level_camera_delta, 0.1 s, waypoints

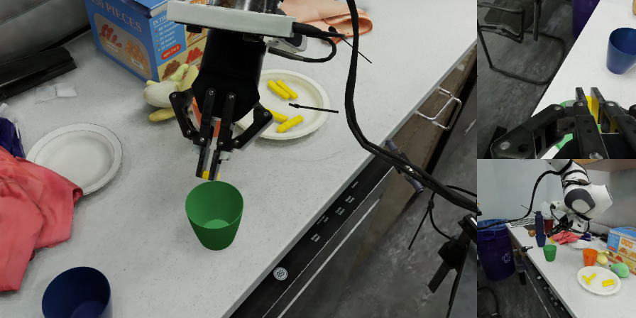R -37 463 377, -22 60 -77, -96 0 27, 11. Camera 612, 0 76 65, 100 0 0

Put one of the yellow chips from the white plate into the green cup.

R502525496502501499489
